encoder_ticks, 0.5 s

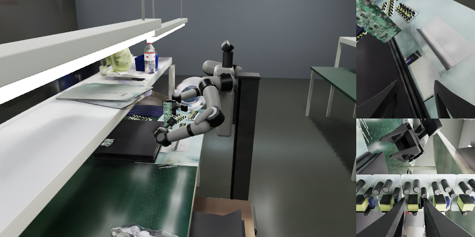R joints -6 54 -30 -122 -60 -48 7, 338 5 212, 10 99 -9, 1 9 100, 21. L joints 6 72 -11 -107 15 -54 -65, 321 174 132, -11 -88 -47, -78 37 -51, 43. Camera 30 1851 855, 12 -93 -34, -99 -13 0
1981,2665,1708,664,1370,1506,2123,21,2120,2871,1917,835,2222,1429,1304,43

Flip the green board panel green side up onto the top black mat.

2026,2643,1765,652,1379,1475,2088,0,2052,2743,1736,891,2685,1624,1105,73
